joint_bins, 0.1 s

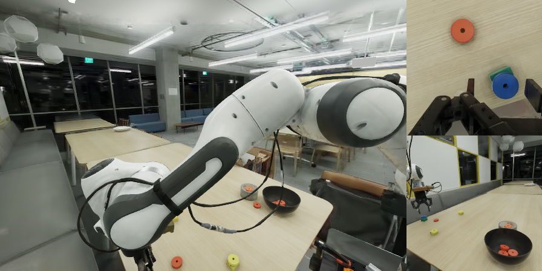R joints 34 46 8 -81 -14 113 -20, 521 417 67, -9 -24 -97, -93 37 0, 61. Camera 168 558 547, 70 -68 -24, -70 -72 -1

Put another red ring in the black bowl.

117 122 130 110 132 150 118 183
